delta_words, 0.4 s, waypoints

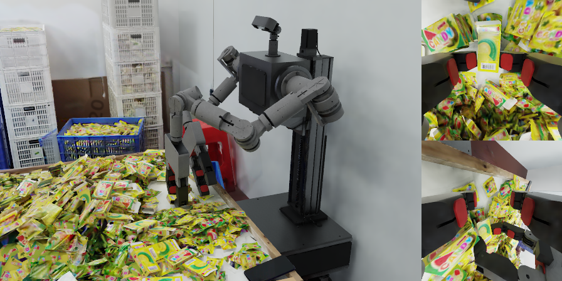R -14 821 1658, 28 68 -68, 25 -73 -63, 105. L -141 856 1601, -3 99 16, 33 16 -93, 25. Camera 883, 0 34 94, 100 0 0

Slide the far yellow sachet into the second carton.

R right 1 near 4 cw 2 open 1 L right 0 close 10
